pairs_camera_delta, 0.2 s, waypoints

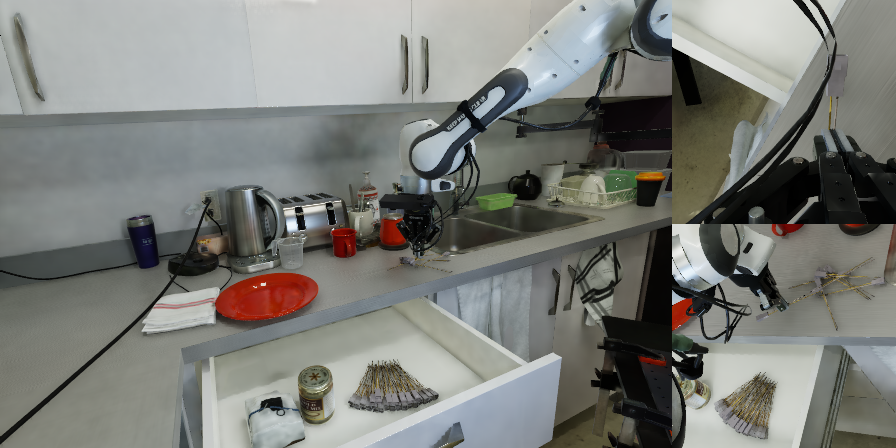R 227 79 885, 8 97 25, -78 -9 62, 4. Camera 383, -7 -97 -24

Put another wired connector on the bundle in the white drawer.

position x=-44 y=+22 z=-82 rotation rx=-1.2 ry=-16.6 rz=-3.7 grip=-4
